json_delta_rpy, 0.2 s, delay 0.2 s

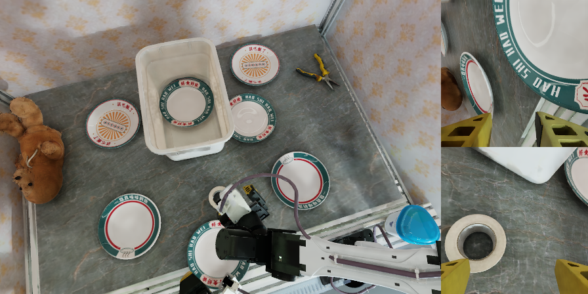R 223 -46 88, 72 8 -69, 34 -91 24, 67. L 65 119 73, 73 21 -65, -62 -20 -76, 34. Camera 177 13 753, 29 -9 -95, -29 -96 0

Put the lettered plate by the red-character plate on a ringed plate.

{"right": {"position": {"x": 6.6, "y": -10.1, "z": 2.3}, "rotation": {"roll": -2.3, "pitch": -0.4, "yaw": 2.4}, "grip": 0.62}, "left": {"position": {"x": -15.1, "y": -18.3, "z": -0.1}, "rotation": {"roll": -1.0, "pitch": 0.4, "yaw": -2.2}, "grip": 0.37}}
